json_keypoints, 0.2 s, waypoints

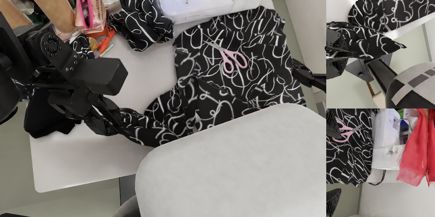R 376 -344 188, 78 21 -59, 26 -96 1, 92. L 210 155 264, -41 -33 -85, -87 40 27, 9. Camera 145 56 824, 17 -1 -98, -8 -100 0
{"right": {"points": [282.3, -368.6, 258.1, 361.4, -289.4, 187.2, 391.0, -397.8, 188.2]}, "left": {"points": [259.9, 194.5, 365.8, 197.4, 160.7, 268.0, 222.8, 149.0, 260.1]}}

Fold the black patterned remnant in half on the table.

{"left": {"points": [272.1, 189.1, 363.6, 212.5, 154.5, 264.9, 229.9, 146.4, 259.2]}}
